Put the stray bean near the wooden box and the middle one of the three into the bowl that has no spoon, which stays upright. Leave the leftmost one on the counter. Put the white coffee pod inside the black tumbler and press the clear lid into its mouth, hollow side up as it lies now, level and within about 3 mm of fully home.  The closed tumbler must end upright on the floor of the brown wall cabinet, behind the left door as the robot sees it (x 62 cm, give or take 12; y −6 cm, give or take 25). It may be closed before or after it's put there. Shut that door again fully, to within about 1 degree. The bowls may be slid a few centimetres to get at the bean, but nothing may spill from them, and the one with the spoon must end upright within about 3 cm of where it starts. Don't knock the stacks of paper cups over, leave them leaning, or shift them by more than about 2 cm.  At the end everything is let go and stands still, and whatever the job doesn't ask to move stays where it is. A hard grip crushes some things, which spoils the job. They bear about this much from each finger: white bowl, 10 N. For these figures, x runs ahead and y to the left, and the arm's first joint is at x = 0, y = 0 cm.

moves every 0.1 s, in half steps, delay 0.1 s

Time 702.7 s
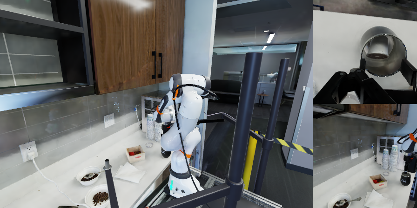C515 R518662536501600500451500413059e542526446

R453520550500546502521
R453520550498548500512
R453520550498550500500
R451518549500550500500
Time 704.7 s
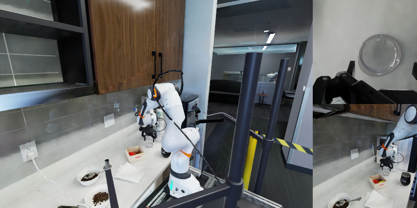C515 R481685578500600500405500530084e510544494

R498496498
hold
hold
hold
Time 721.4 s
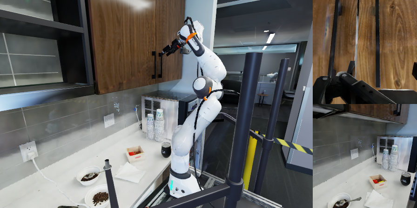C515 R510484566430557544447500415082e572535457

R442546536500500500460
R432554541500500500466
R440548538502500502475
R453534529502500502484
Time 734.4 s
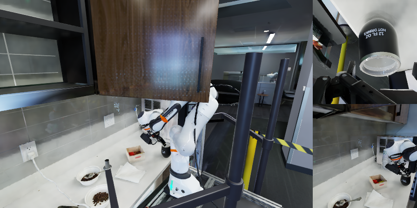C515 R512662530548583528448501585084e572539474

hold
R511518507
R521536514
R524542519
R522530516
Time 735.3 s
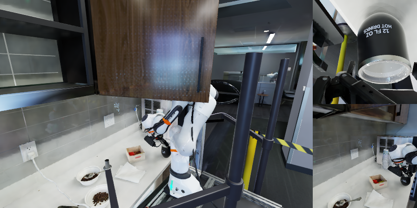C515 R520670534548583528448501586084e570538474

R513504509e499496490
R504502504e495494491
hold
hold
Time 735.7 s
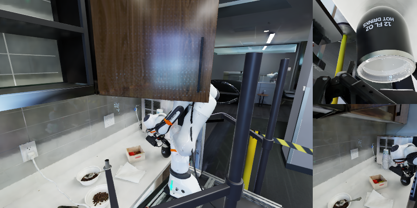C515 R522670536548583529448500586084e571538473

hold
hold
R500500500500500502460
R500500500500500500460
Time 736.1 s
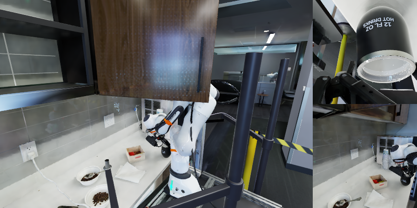C515 R522670536548583529448500586083e570538473

R502500500500500500460
R500500498500498500460
R500500498500500500460
R502500500500500500460
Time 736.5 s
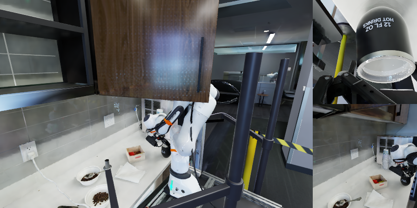C515 R522670536548583529448500585080e571538473

R502500500
hold
R500484502500498500490
R498466502502496502490
R495430508502486502490
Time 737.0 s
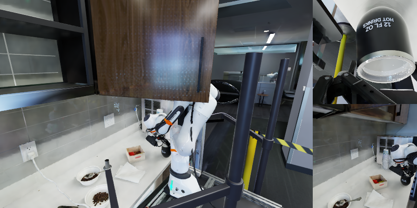C515 R522667536547583530447500585080e575540469

R495410510500478502490
R492386523500466502490
R485376533500454502490
R488368537500452500490
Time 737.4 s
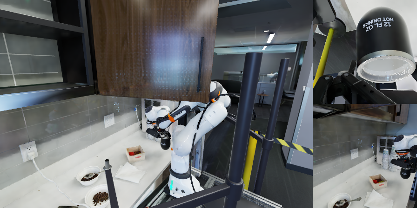C515 R519646541536584540427499569080e590548458

R494370536500454496490e550550439
R493370531500456496490e533538453
R489370527500460498490
R490368519500462500490
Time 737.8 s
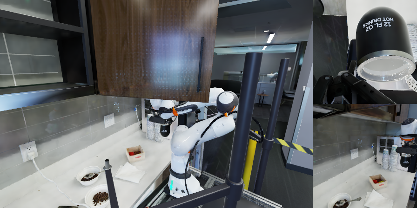C515 R517619548523583551409500542080e601559448

R490366515500462500490
R483366506500462500490
R482368500500464500490e502504504
R479368494500466498490e493488507
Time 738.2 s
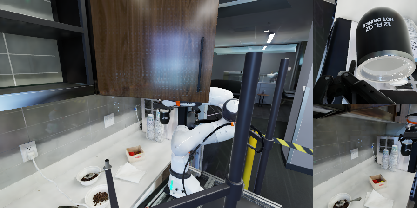C515 R515592550508583555401499515080e605565447

R479366490498468498490
R475366487498470500490
R467366485498468500490
R466370482498468500490
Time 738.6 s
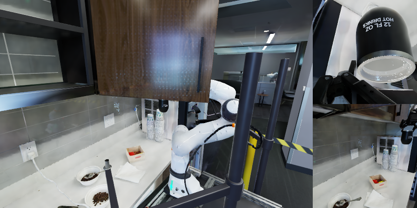C515 R511565548495583556400500491080e603561450

R464370482498470498490e464452520
R461368484498470498490e454444519
R457370484500470498490
R453372483498468500490
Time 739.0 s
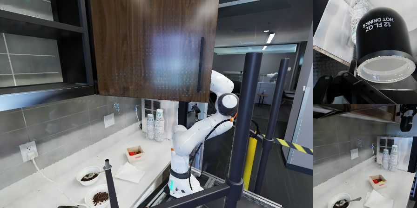C515 R504542545485583554404501472080e597554455

R451372485498466500490
R445372490496462500490
R439374492498460500490
R434384497496458500490e394436532
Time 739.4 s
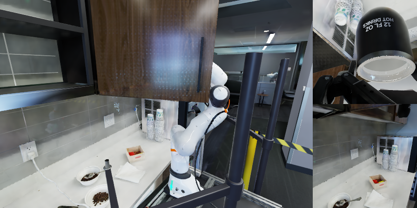C515 R495516542471583548415500448080e584544463

R430392501498454498490e378440530
R427414509498456498490
R426434513498458502490
R421464522498466504490
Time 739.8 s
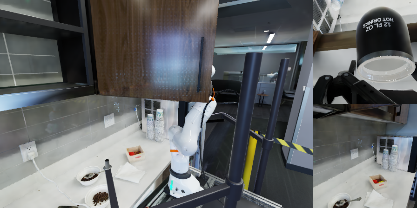C515 R479496543458584534438500421080e561533470

R417478530502474504490
R427492525502484500490
R444494518502490502490
R475494508
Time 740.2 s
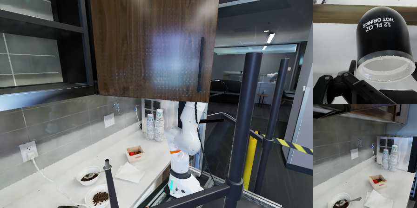C515 R465494548453584528449500414080e547531476

R492494501
R496494496
R494494495
R494496495
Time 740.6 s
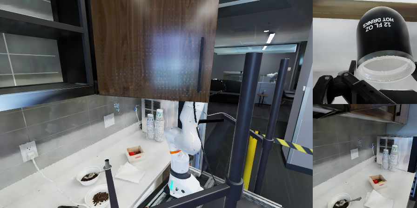C515 R465494548452583527450500413080e545531476

R496498498
R496498500
hold
hold
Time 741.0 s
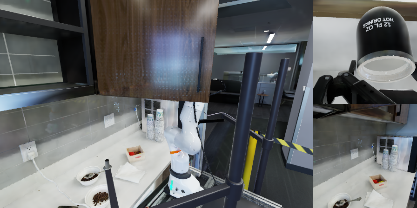C515 R464494548452583528450500413080e544531476

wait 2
R483504510
R464508520
R440516534
R434518540
R440524538
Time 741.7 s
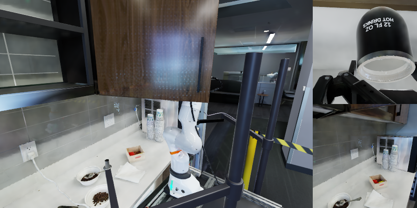C515 R456496553452583528450500413080e539531478

R448528533
R470526523
R479524514
R493512505
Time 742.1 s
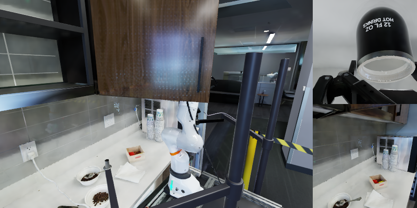C515 R446501558451583527450500413080e534532481

R500506502
hold
hold
hold
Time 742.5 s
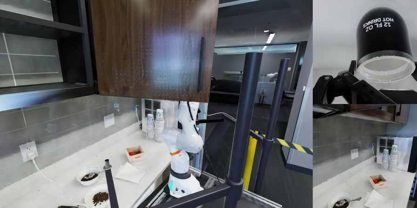C515 R446502559451583528450500413080e535532481

hold
hold
hold
hold
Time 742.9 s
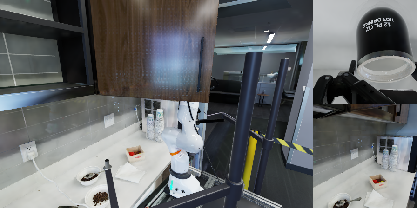C515 R446503559451583528450500413080e536532481

hold
R500504500
R500508500
R500510500
R500510500
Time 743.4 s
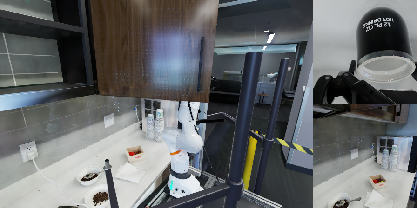C515 R446504559452583528450500413080e537532481

R500510500
R500500500
hold
hold
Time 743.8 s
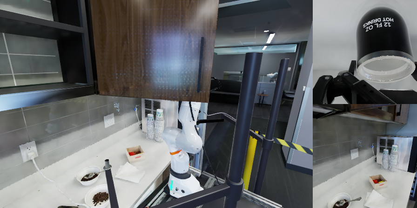C515 R446504559451583528450500413080e539532481

hold
hold
hold
hold
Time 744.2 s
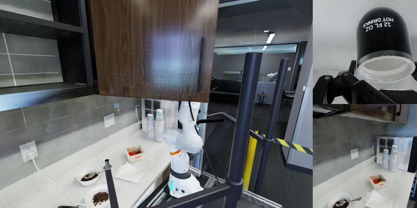C515 R446504559451583528450500413080e538532481

hold
hold
R500500500502500502514
hold
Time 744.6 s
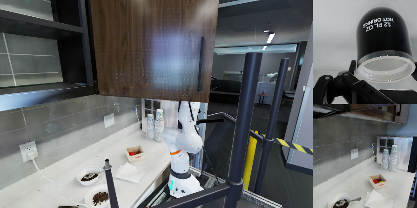C515 R446504559451583528450500413080e538532481

R511492493500502502500
R520486484498504500500
R531478475
R537476474498502498500
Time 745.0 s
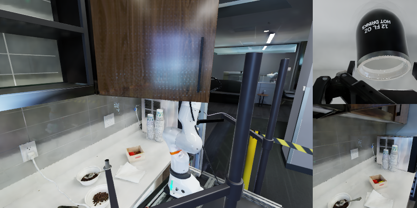C515 R448502557451583528449499414084e540532480

R560470464
R579462454
R610464447498494500500
R622476446494488501500
